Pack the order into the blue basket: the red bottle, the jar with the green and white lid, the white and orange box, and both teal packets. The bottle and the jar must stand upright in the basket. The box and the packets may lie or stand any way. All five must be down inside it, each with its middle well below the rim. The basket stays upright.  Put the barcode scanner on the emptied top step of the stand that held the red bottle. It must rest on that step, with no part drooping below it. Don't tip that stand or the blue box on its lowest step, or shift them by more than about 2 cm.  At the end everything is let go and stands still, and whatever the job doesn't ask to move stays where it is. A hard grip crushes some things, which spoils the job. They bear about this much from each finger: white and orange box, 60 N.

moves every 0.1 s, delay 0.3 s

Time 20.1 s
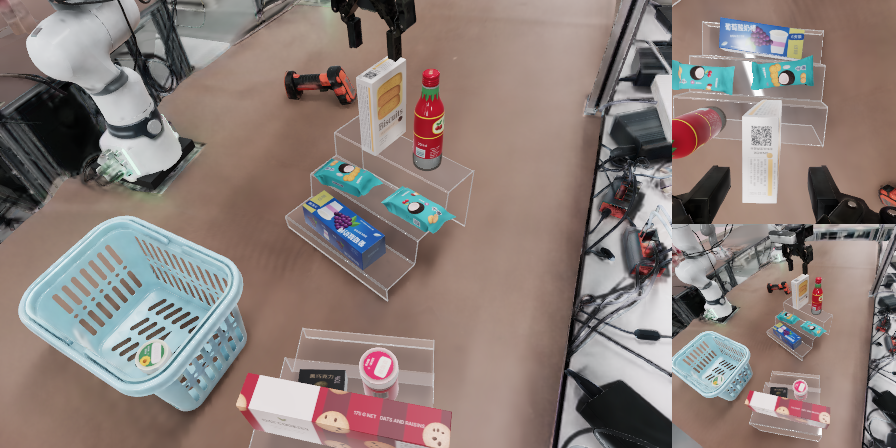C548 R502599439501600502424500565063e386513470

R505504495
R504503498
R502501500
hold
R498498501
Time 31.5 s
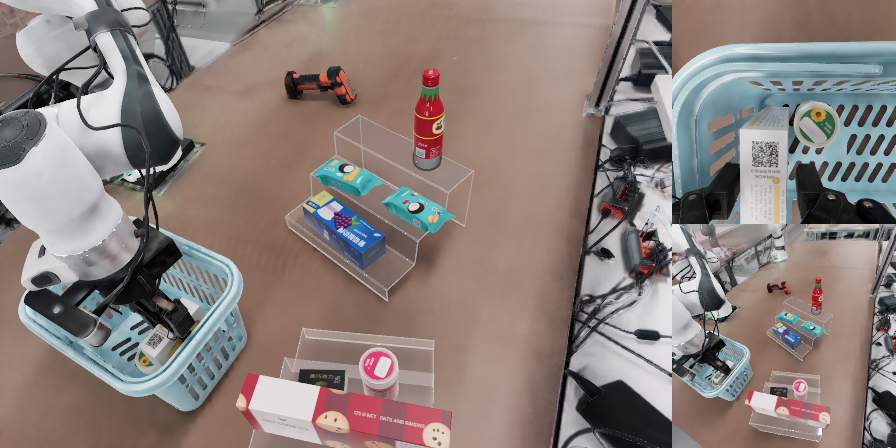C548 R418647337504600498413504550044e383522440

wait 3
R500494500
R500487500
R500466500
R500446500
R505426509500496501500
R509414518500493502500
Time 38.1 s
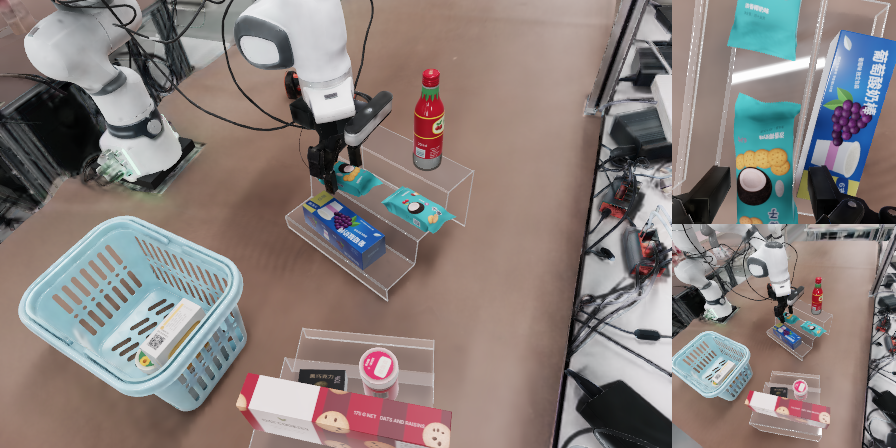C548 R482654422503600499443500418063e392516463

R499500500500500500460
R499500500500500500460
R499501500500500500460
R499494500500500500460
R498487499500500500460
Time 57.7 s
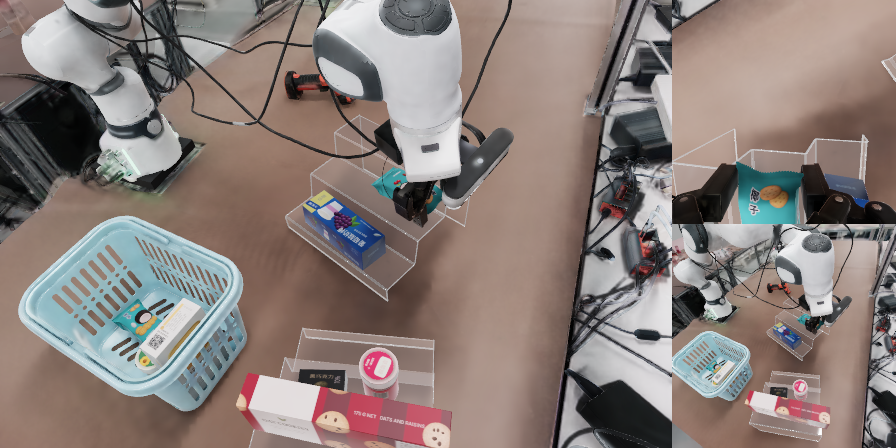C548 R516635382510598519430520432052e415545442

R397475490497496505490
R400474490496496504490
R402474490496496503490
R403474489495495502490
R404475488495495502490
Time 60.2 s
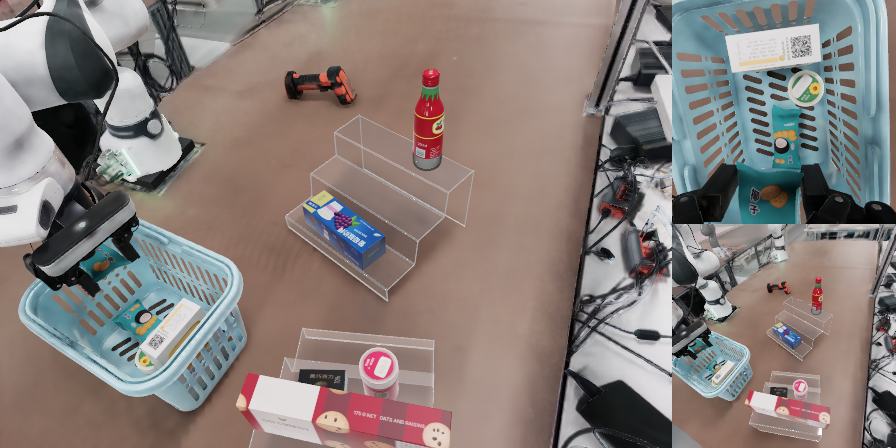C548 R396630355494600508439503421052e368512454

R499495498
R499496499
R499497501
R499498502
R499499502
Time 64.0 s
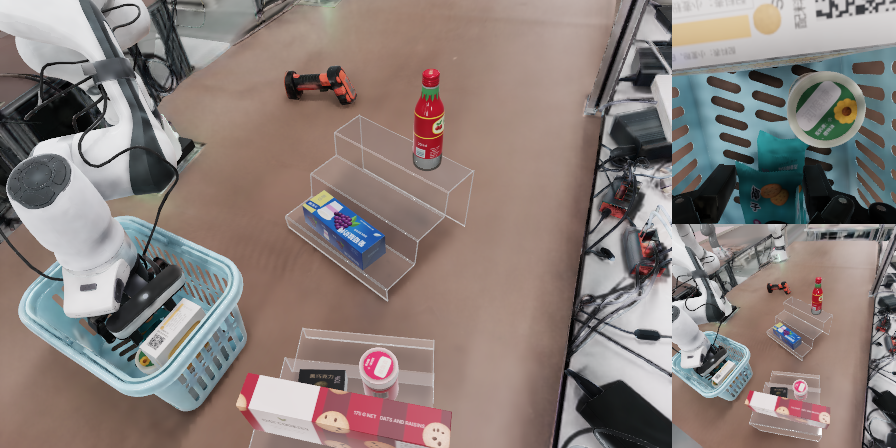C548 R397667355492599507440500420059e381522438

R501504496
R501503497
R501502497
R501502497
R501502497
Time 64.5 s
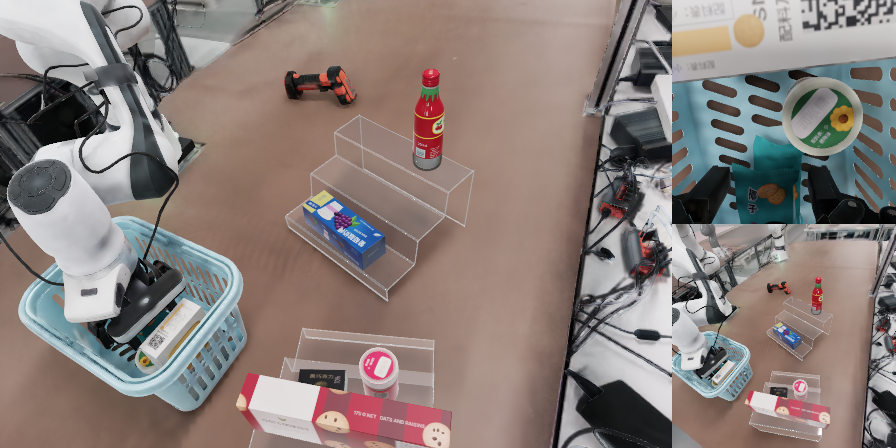C548 R397669353492600506440500420064e382523437

R501502498
R500501499
hold
hold
hold
hold
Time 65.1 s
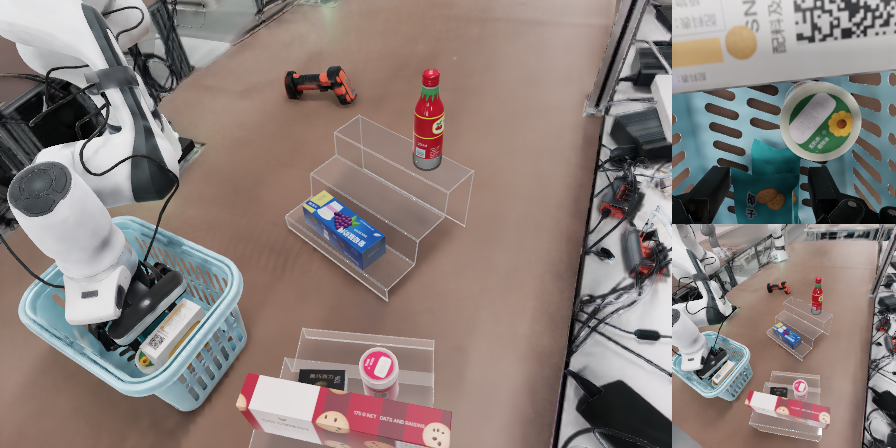C548 R397669353493600506440500420064e382523437

R500493500
R500487500
R500468501
R499450503
R498426506
R496409508
R496400510
R495397512
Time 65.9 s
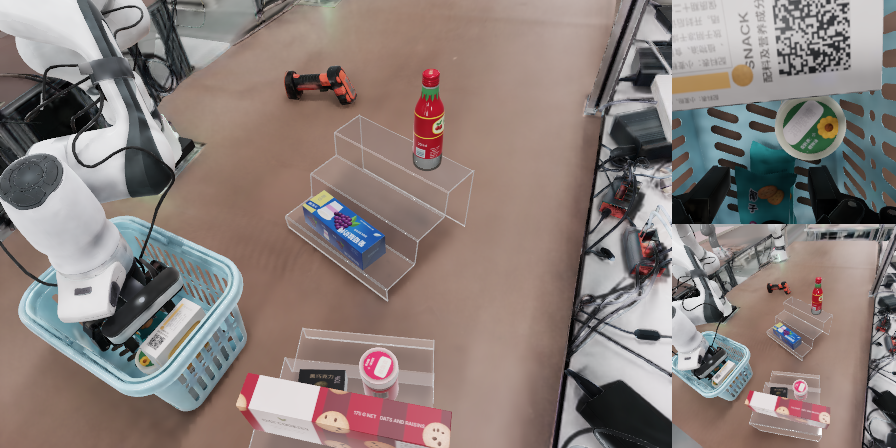C548 R398661350494600505441500419064e379521441

R504402518
R512409522500502502500
R533428532500501502500
R549445539
R561459545500501502500
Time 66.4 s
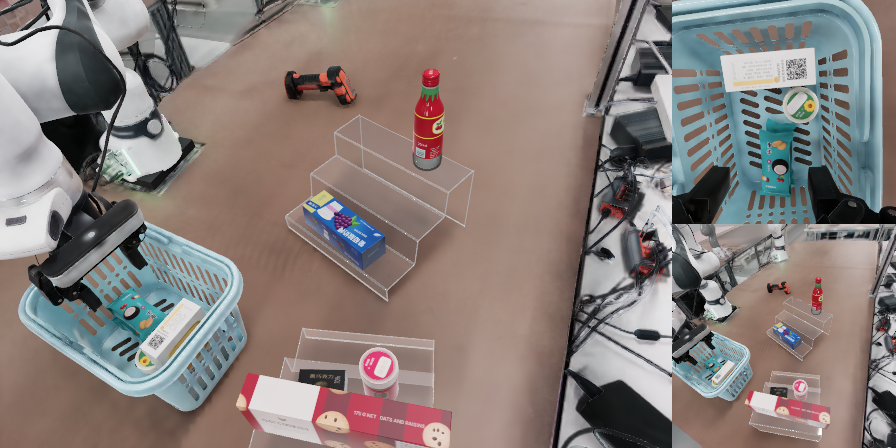C548 R400628351495600505442501419064e370513452

R565467546
R565470546499501503500
R564470544499501502500
R563471544
R563471543499502501500
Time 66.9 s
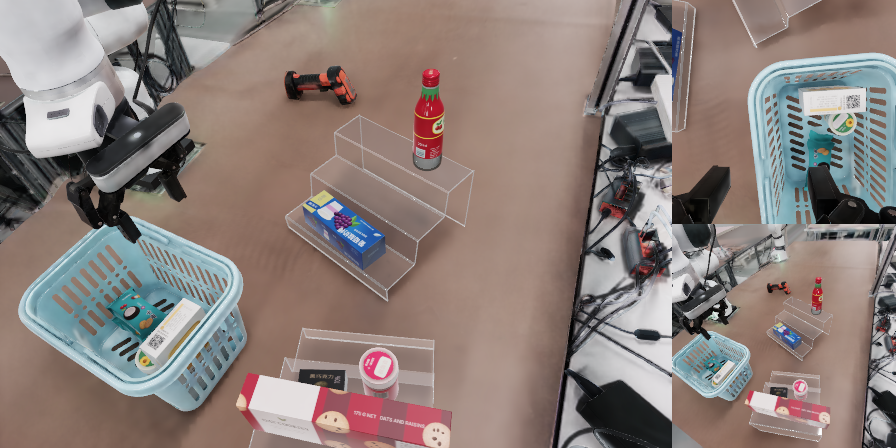C548 R424609364498600504443502418064e367510462

R565472543
R567474543499503501500
R569477542499503501500
R571480540500502501500
R572484539
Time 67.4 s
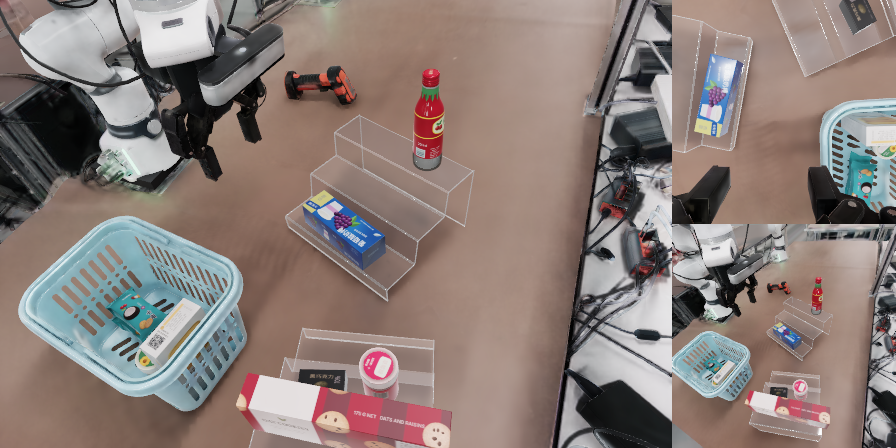C548 R455598382500600501445501416063e372510465

R573486537500502502500
R574487536500503502500
R575488537500503502500
R576489537500503502500
R577491536499502501500
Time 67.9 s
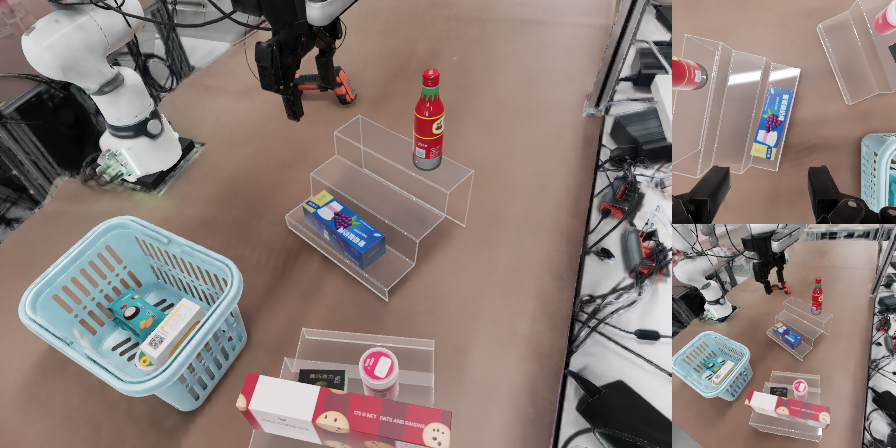C548 R481591397502600500447501415063e380512464

R573493533499502501500
R568494530499503502500
R551506520499503503500
R537518511498504503500
R519522501498504503500
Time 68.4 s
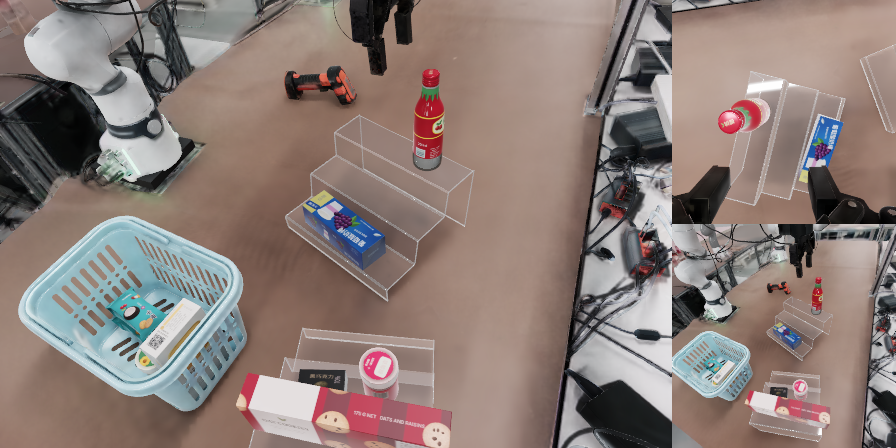C548 R513587415506600500448503414063e397519462

R506521495498504504500
R501511493497503503500
R499503493497503502500
R498499493497503501500
R497498494497503501500
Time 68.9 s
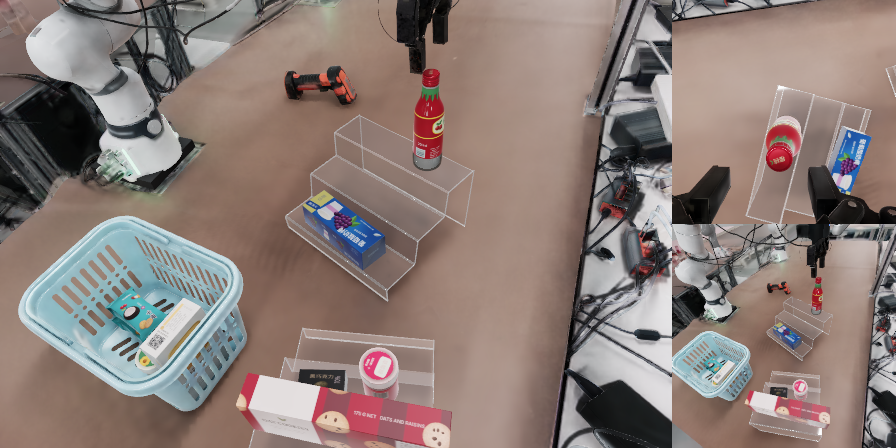C548 R522593420504600501448503414063e406526460

R497499494497503501500
R497499494497503501500
R497499495497503501500
R498500497
R498500500
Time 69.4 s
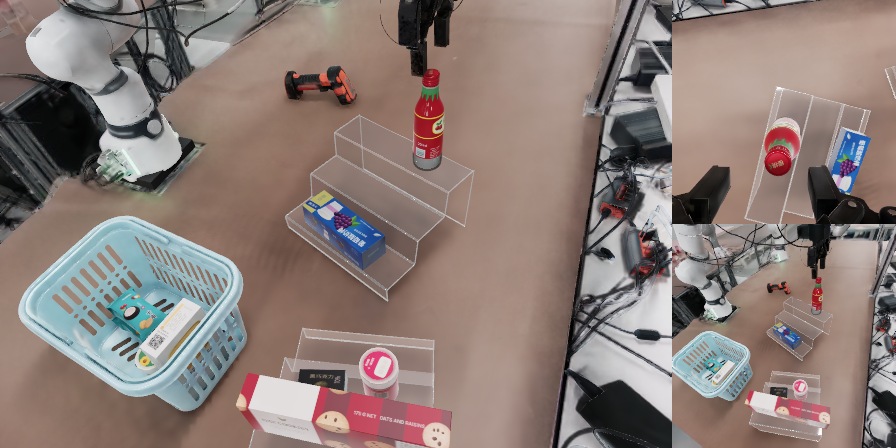C548 R523594419504600500448502415063e407527460

hold
R499500502
hold
hold
hold
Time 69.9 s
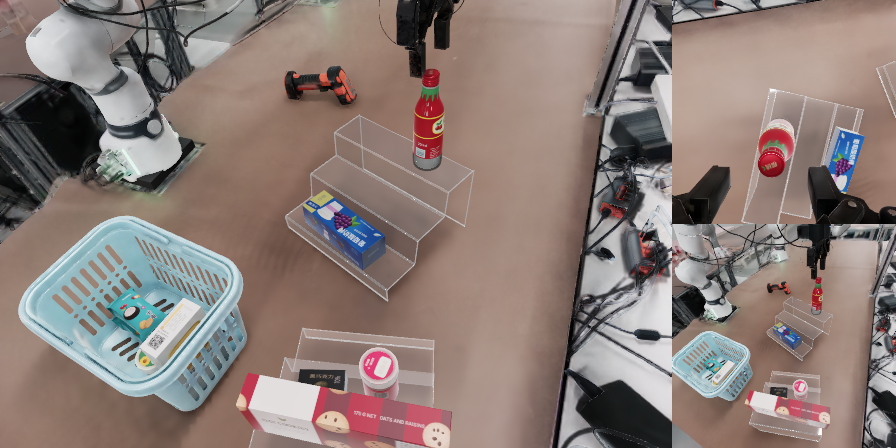C548 R522594418503600498446500416063e407527460

hold
hold
hold
hold
hold
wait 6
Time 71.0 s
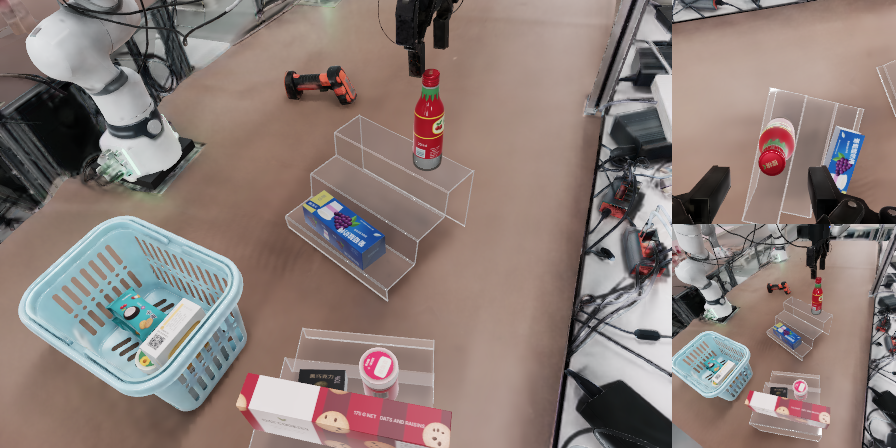C548 R522594418503600498446500416063e407526460

R501505500501500500484
R501509500501500500484
R501519500501500500486
R501526499501500500494
R501525499
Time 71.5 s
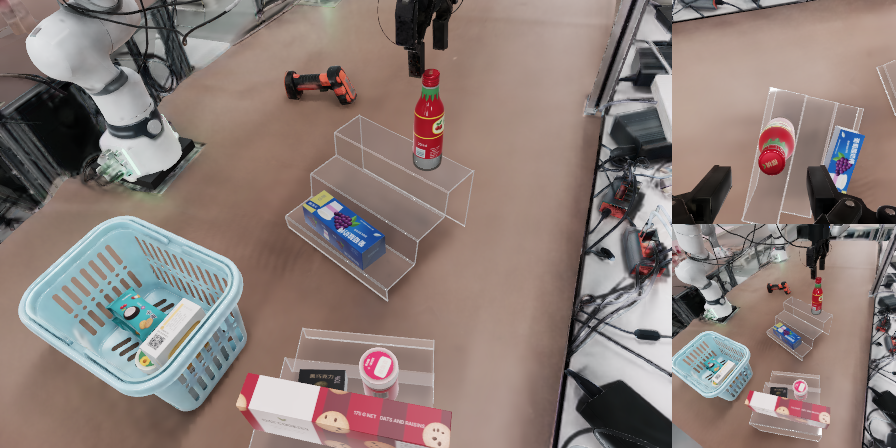C548 R522594418503600498446500416054e407526460

R501520499
R501512499
R502505498
R502502498
R502500498
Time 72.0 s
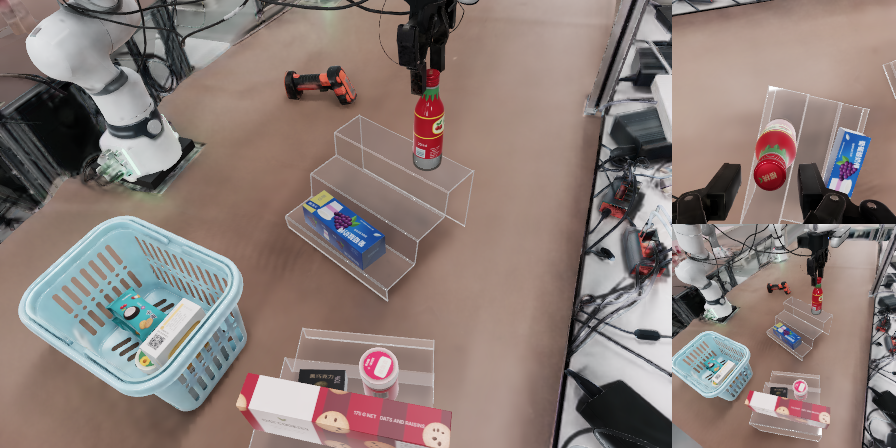C548 R522602419503600498446500416048e407526460

R502500498
R502500498
R502500498
R502500499
R502500499
R502500500
R502500501
R502500501
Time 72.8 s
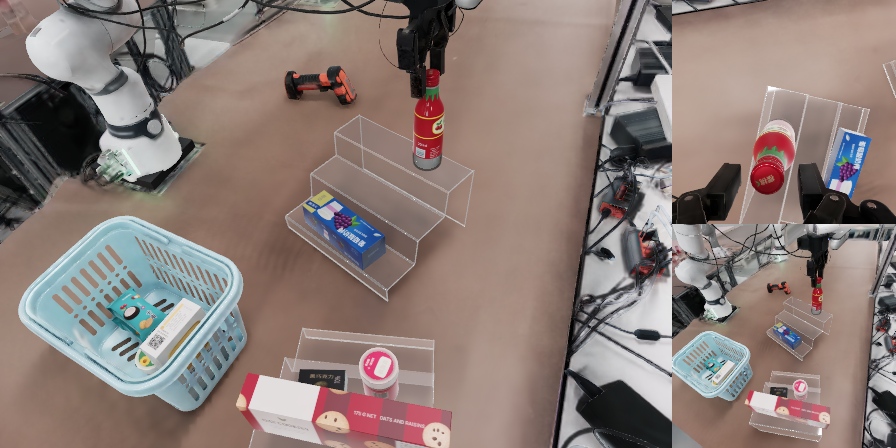C548 R522603418503600498446500416048e407526460

R503500501
R502500501
R502500500
hold
hold
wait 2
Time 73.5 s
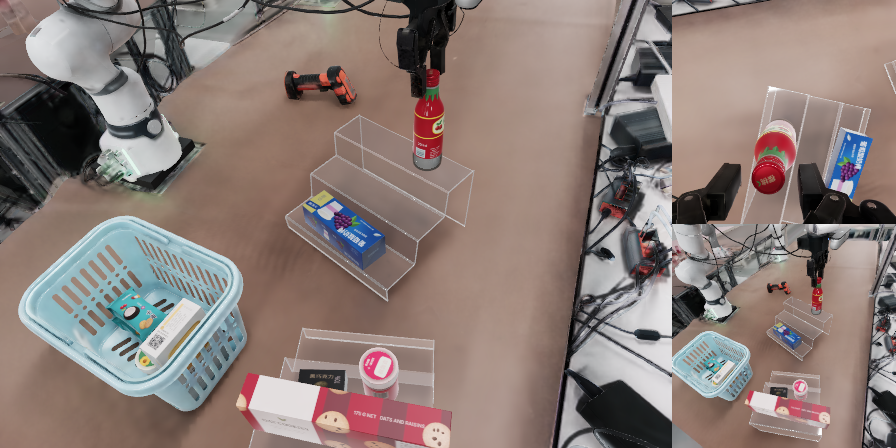C548 R522602418503600499445501416048e407526460

hold
hold
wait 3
R499500501500500501460
R499500501500500501460
R499500501500500501460
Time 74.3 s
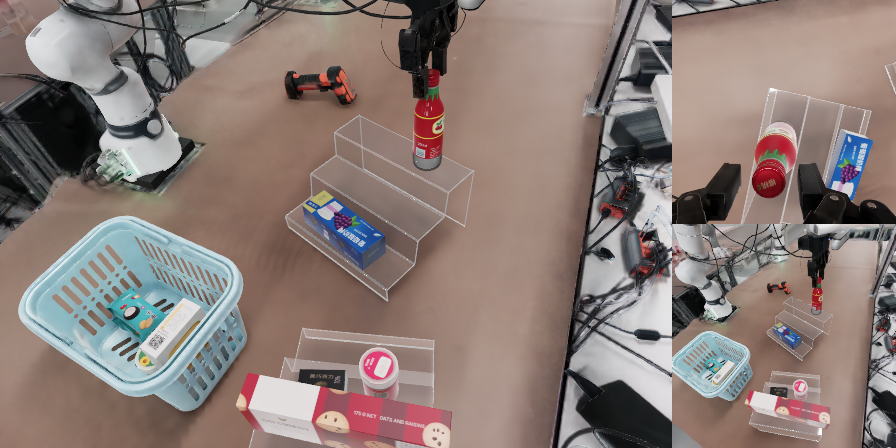C548 R522603418503600499446501416048e407527460

R498499501500500501461
R498499501500500501469
R499499501500500500472
R499492501500500500472
R499485501500500500472
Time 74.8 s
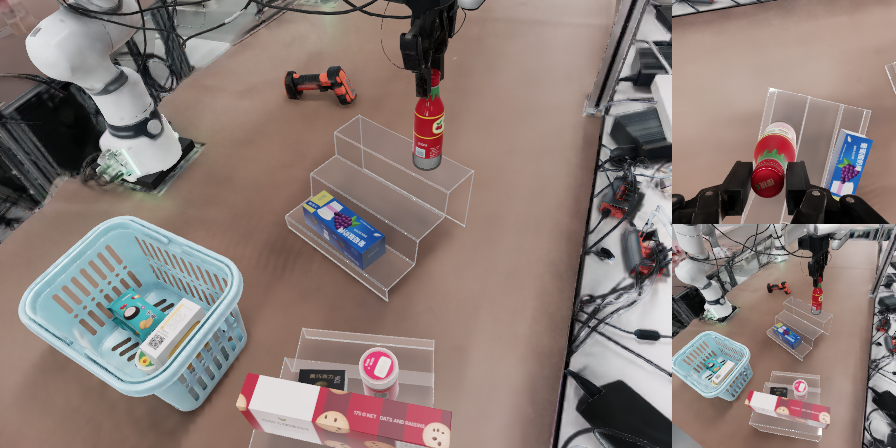C548 R522603418503600499446501416027e407527460

R494465498
R491448495499499500490
R467448481499497499490
R445453468499496499490
R424465458499495499490
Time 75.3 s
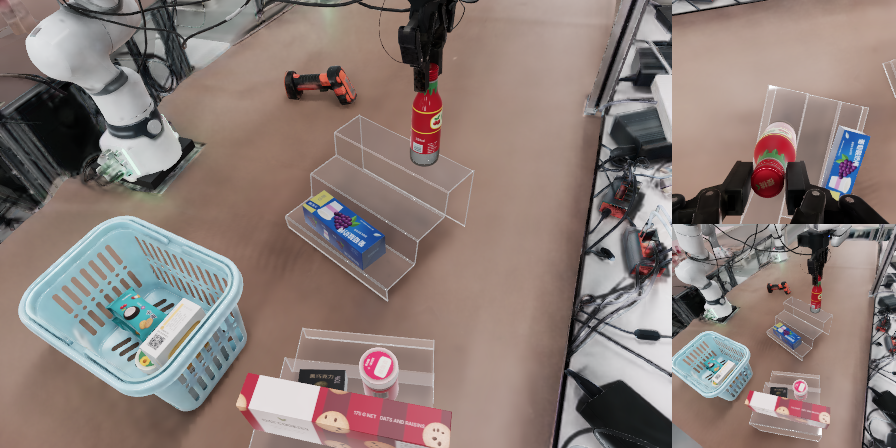C548 R521597418502600499446500416027e405525460

R410474456500495499490
R404482461500495499490
R403487466501494499490
R405491469500494498490
R407494469500494498490
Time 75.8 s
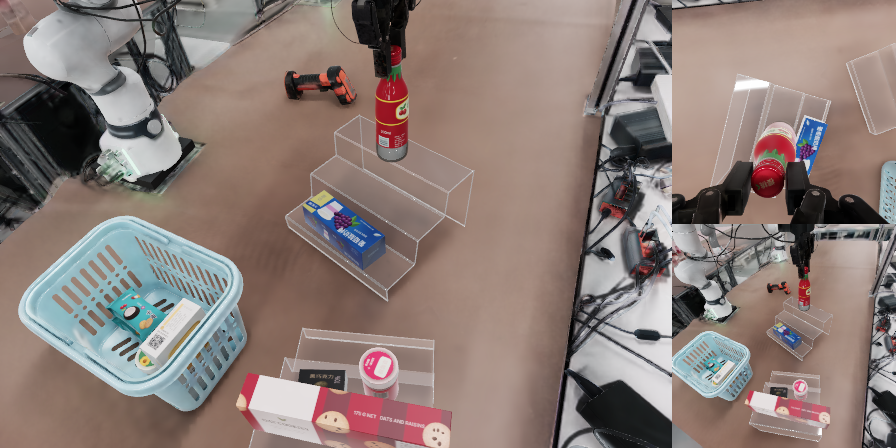C548 R500583401501600499451500413027e394519460

R409497468499494497490
R412499466499494497490
R414501465499493496490
R415503464498493496490
R416505463498493496490
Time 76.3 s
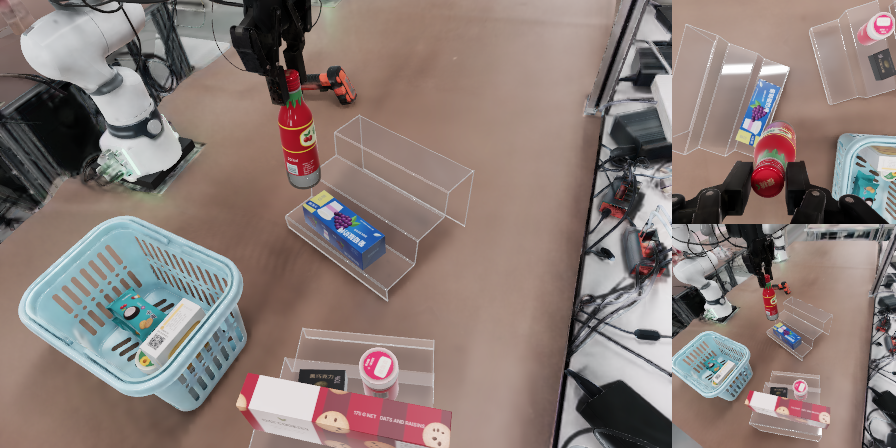C548 R469580386500600500457500410027e378512463

R416507463497494496490
R421509464497494497490
R425509466496494497490
R441514473496495498490
R455519479496495498490
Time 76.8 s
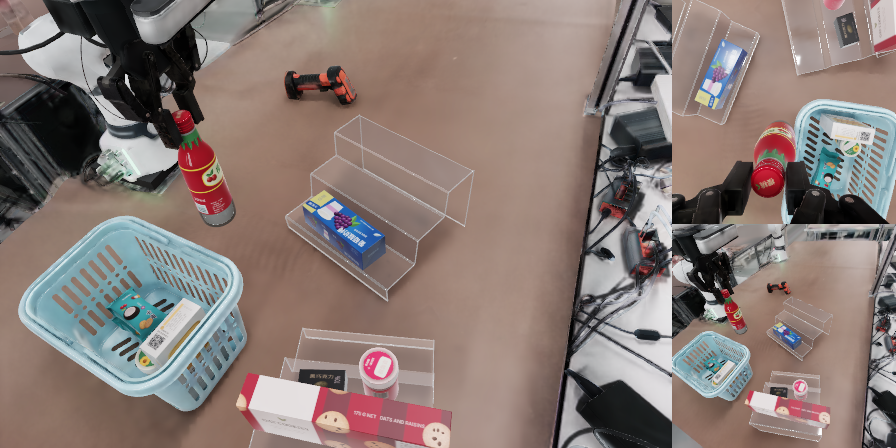C548 R436581370501600503464503407027e366509465

R475520488496497499490
R488519495496498499490
R497512499496498499490
R499506499496499499490
R499501499495499499490
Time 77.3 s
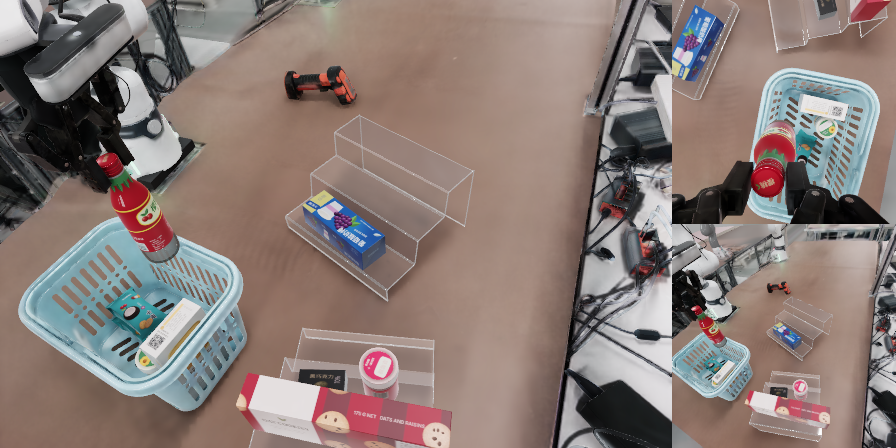C548 R416586361503600503468504405027e361509465

R499499498495499499490
R499499498495499499490
R498499499496500500490
R498499501497500500490
R498498502
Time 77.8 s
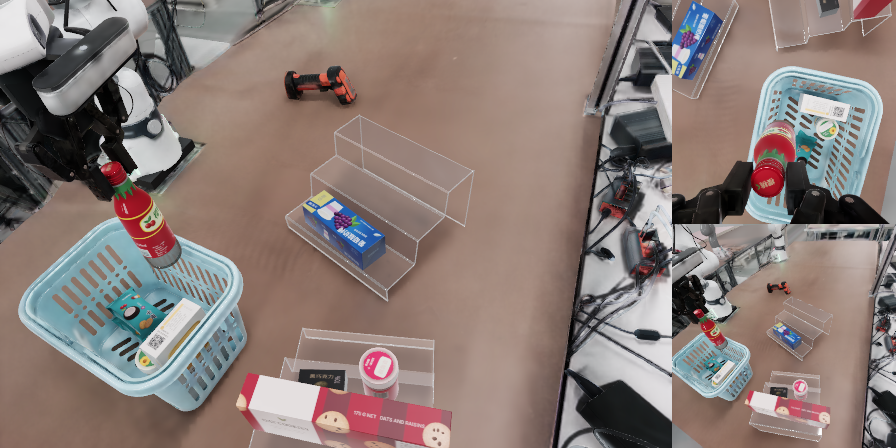C548 R416589360503600503469504405027e361509466

R499499502
hold
hold
hold
hold
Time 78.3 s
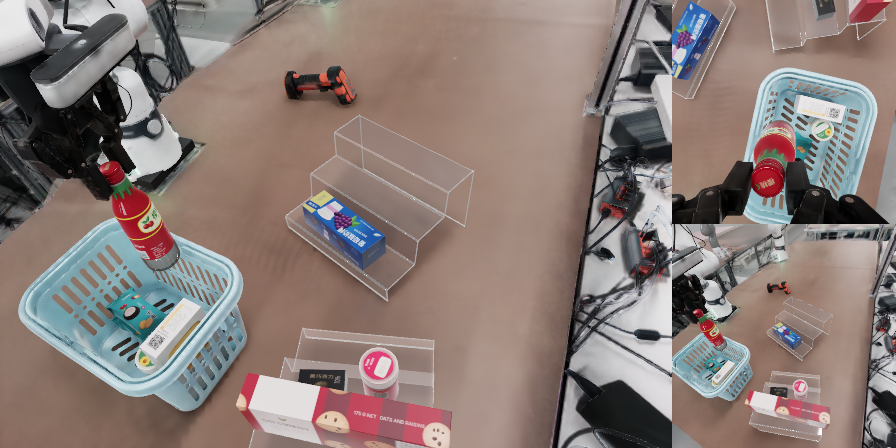C548 R415589361503600500471501404027e360508467

hold
R501500498
R501500498
R501500498
R501500498
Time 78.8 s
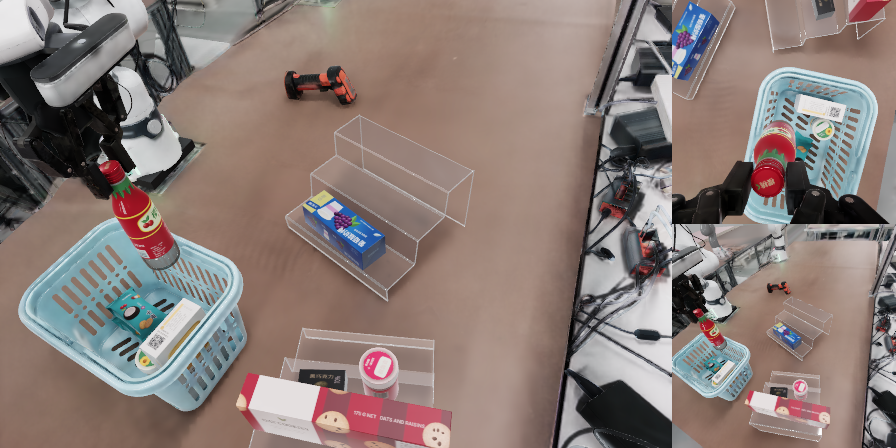C548 R415589361503600500470501405027e359508468

R500500498
R500500498
R500500498
R500500498
R500500498
R500499498
R500499498
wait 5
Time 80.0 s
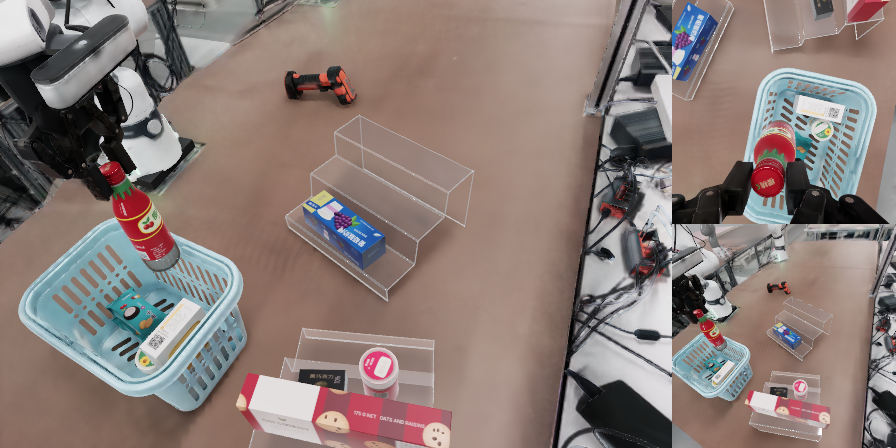C548 R416589360503600499469500405027e360508467

R499506501
R500511500
R501528499
R502544497
R503560497
R503569497
R504572498
R504572499
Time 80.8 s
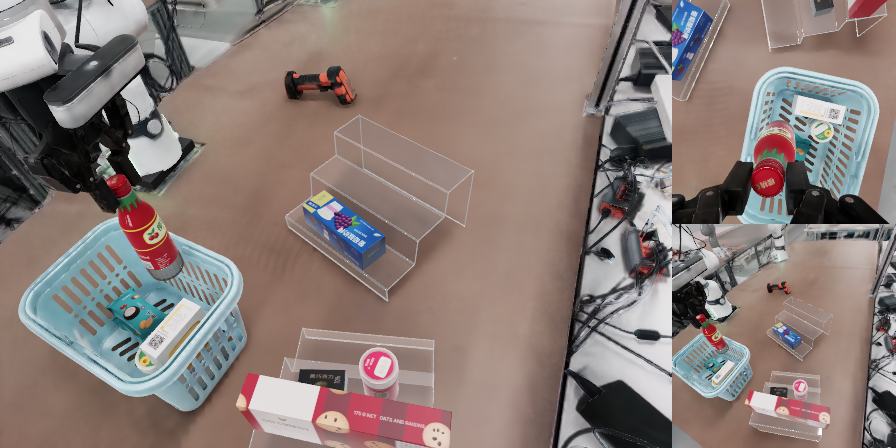C548 R416596359502600500469500405027e362509465

R503567500500499497490
R500563500500499497490
R498551500500499497490
R497541501500499496490
R498529502500499496490
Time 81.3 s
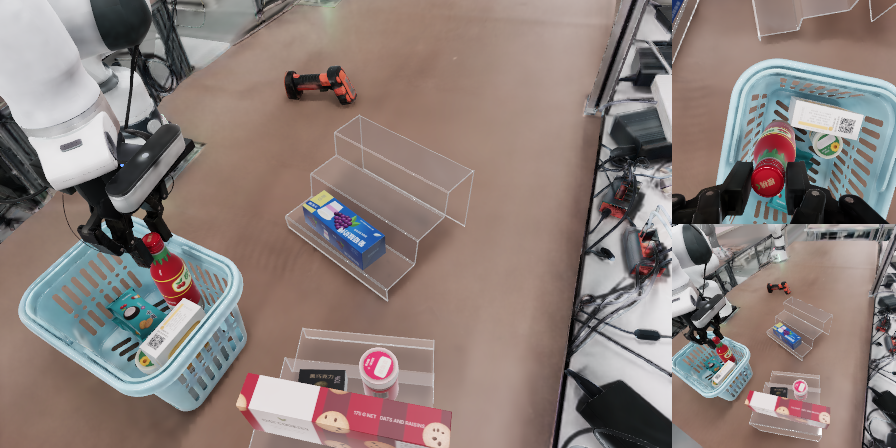C548 R417622357500600499469499405027e368510459

R499522503500499496490
R500516503500499497490
R500513503500499497490
R500509504500499497490
R500506504500499496490
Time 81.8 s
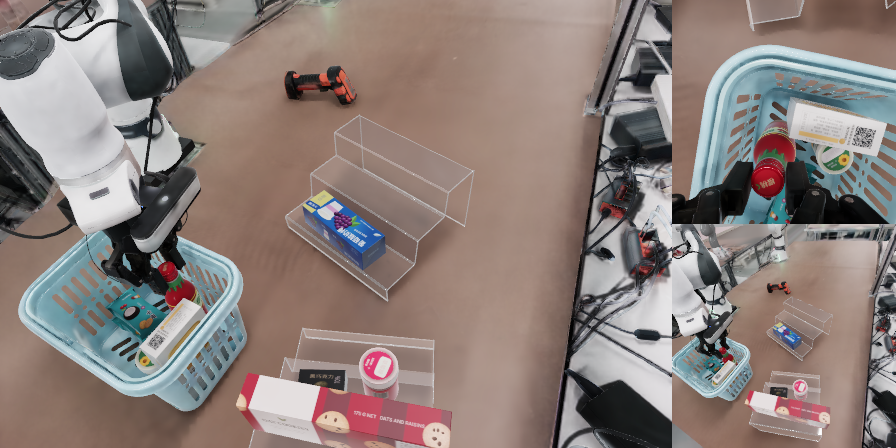C548 R416636356500600499469499405027e372513454

R500504504500499496490
R500502504500499496490
R500502504501500497514
R500502505501500497500
R499502506500500497518
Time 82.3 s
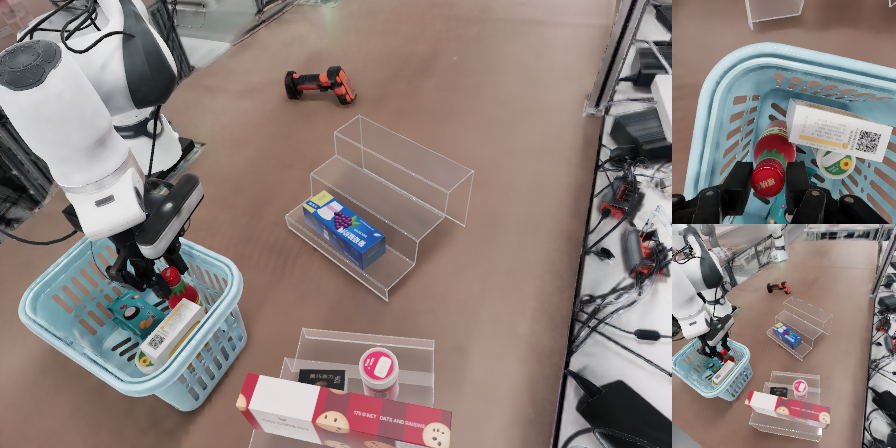C548 R416638356500600499469499405027e373513453

R498501506500499498513
R498501507500499499506
R499499507
R500498506
R500498506
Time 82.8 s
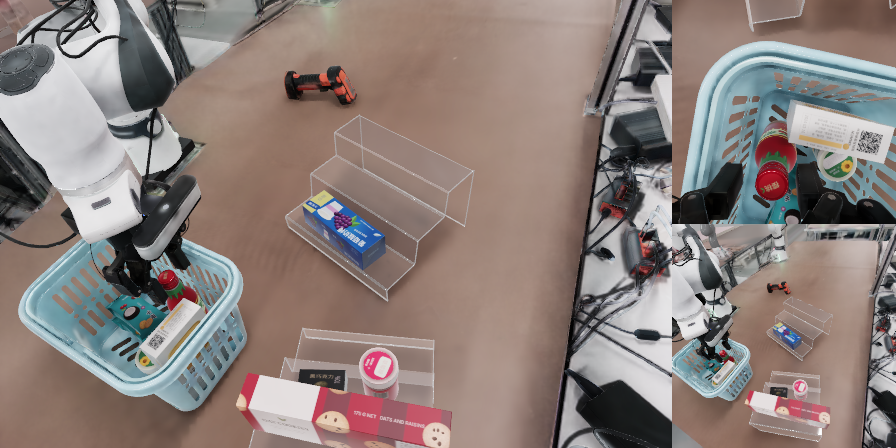C548 R416639356502600499470500405045e373513453

R500498506
R500498505
R501498504
R501499502
hold
hold
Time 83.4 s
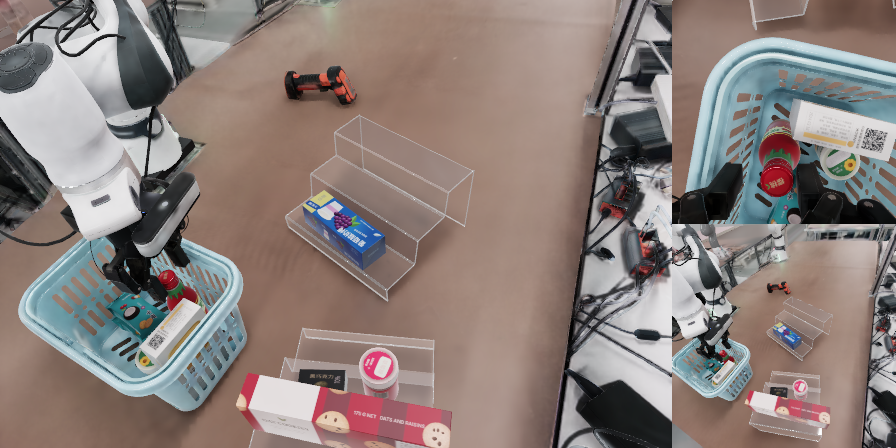C548 R416639357503600499470500405045e372513454

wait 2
R499494499
R500487499
R501466502
R502447504
R511439526501500501519
R520439545501501502519
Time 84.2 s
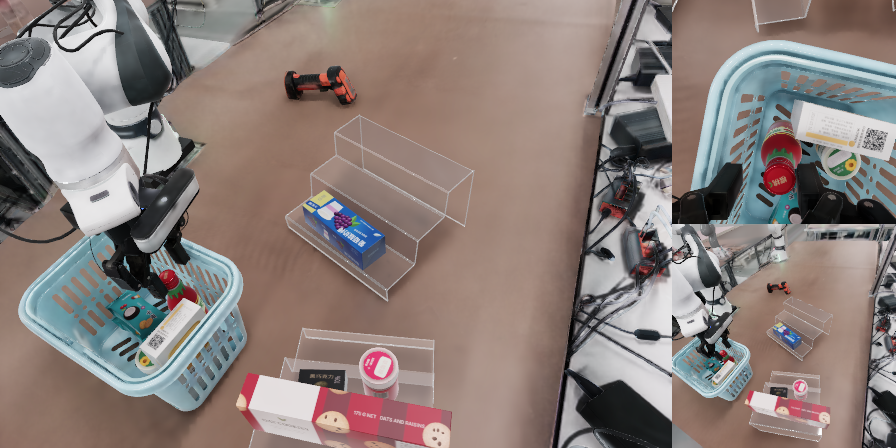C548 R416637357504600499470500405045e371512456

R530459568501501503517
R536479583501501503510
R536497592501501503500
R533505593501501503500
R529507592500501503500
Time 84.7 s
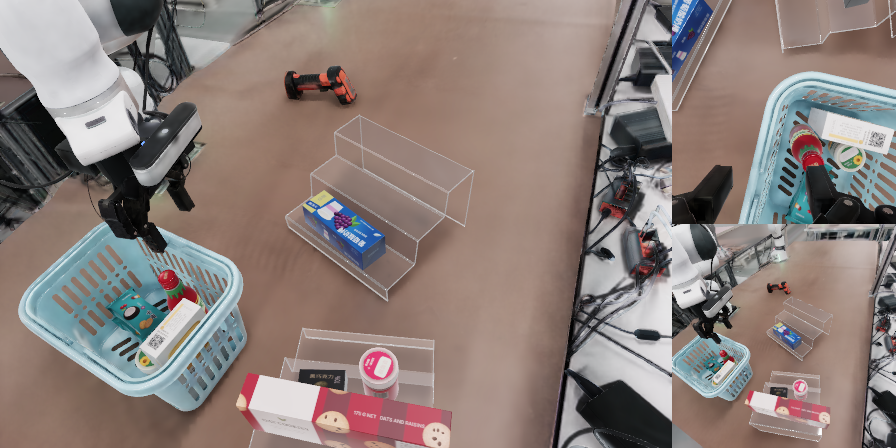C548 R426618372505600499472500404064e362509467

R527507589499501503500
R526507587
R526507586
R525508586
R525508587
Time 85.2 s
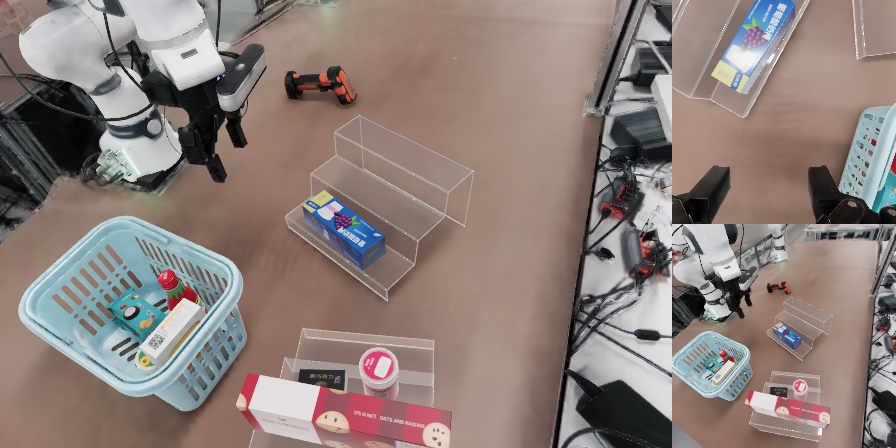C548 R439620404503600501473502404064e354507478

R525509589500502499500
R524510589
R523511590
R522512590501502500500
R521512591
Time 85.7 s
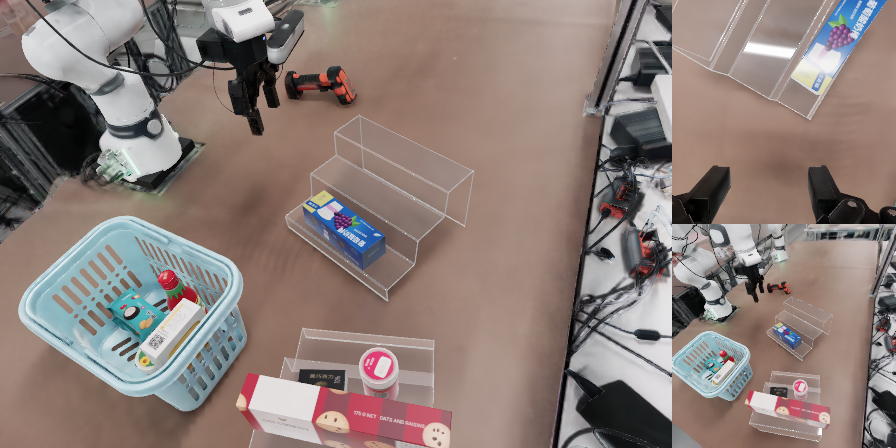C548 R451625442501600499475499403064e349508486

R520513591
R520515592
R519518593502502501500
R518521594
R518521596502501502500
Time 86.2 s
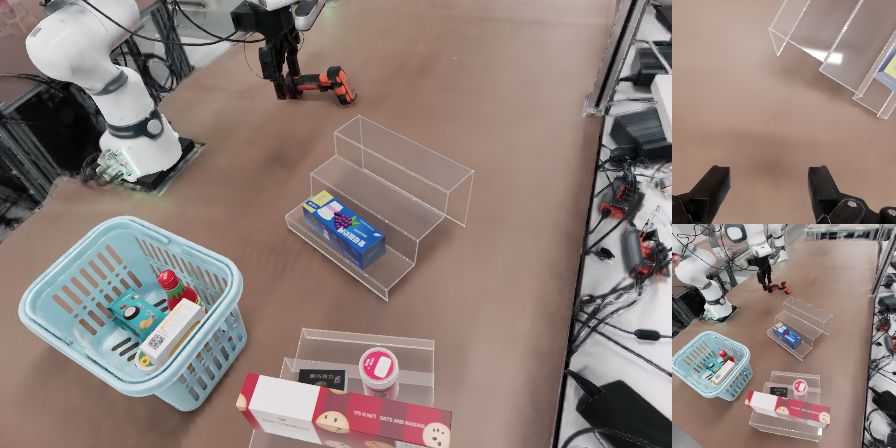C548 R457630476502600498475499403064e349508489

R518521598503501502500
R518521600503501502500
R517522596503502502500
R517522591503502503500
R515528571503502503500
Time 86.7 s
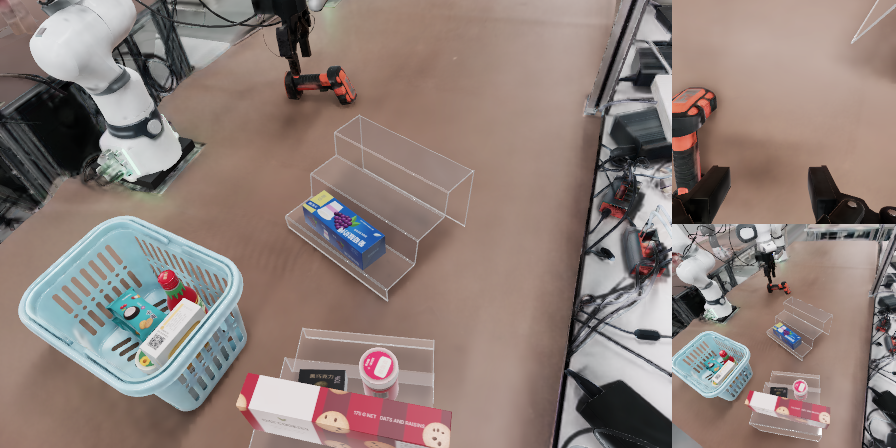C548 R460636507502600498476498403064e356508490

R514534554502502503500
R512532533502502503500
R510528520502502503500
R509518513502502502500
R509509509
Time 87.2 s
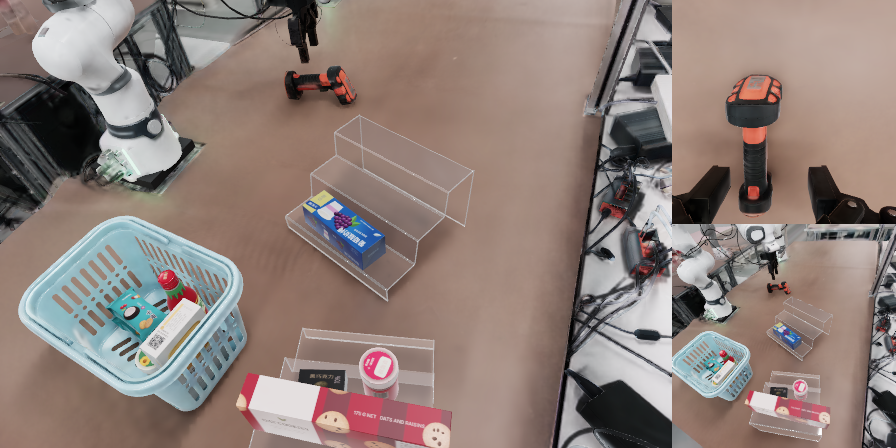C548 R462645533502600499477499403064e371509489

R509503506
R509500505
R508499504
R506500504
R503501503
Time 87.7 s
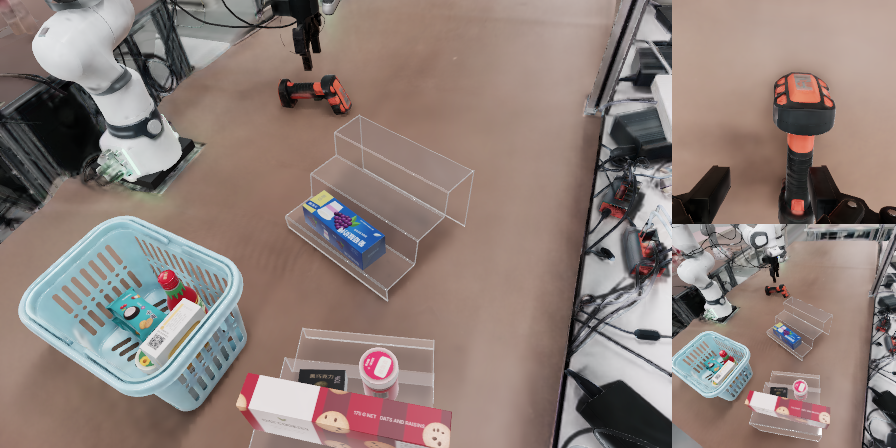C548 R462651536501600500477501403064e380511488

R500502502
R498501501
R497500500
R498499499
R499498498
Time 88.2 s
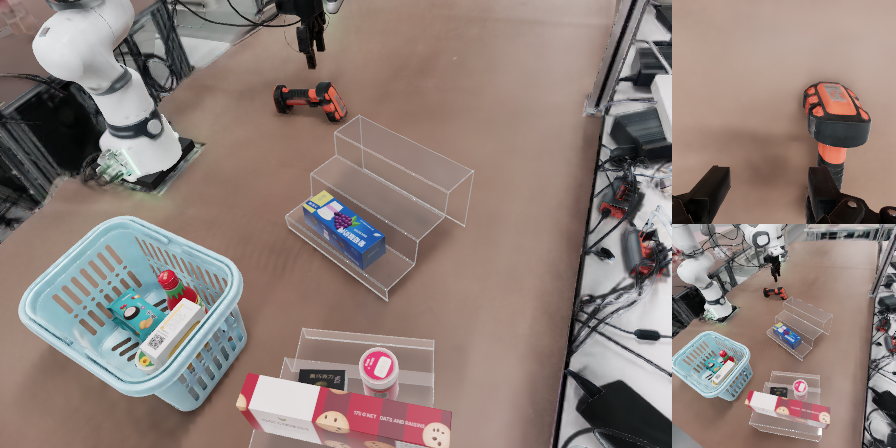C548 R465651537501600501475501403064e382511487

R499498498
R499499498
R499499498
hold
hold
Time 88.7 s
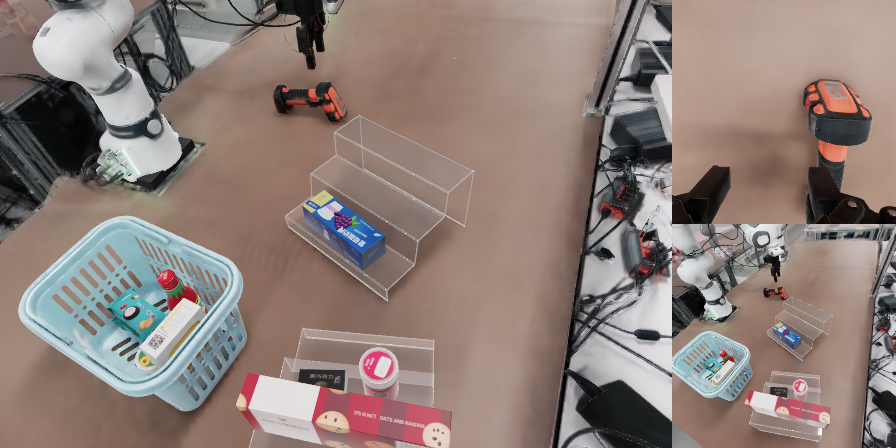C548 R464651537500600501475501403064e382511487

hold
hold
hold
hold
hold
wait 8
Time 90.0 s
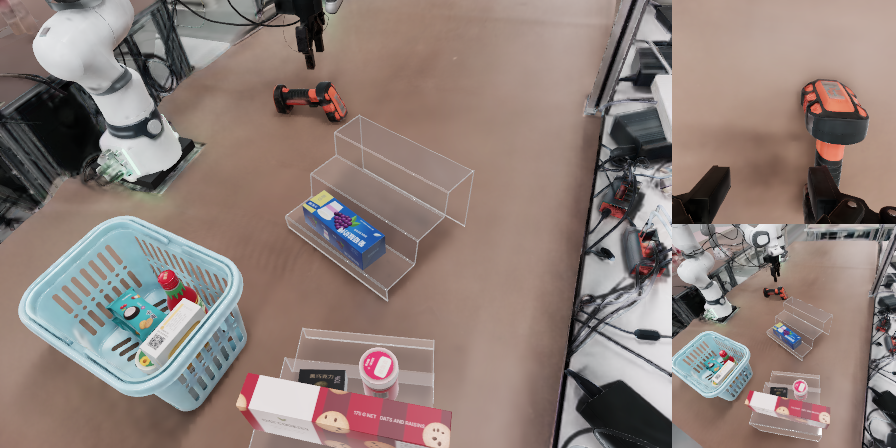C548 R464651537500600500475500403064e381511487

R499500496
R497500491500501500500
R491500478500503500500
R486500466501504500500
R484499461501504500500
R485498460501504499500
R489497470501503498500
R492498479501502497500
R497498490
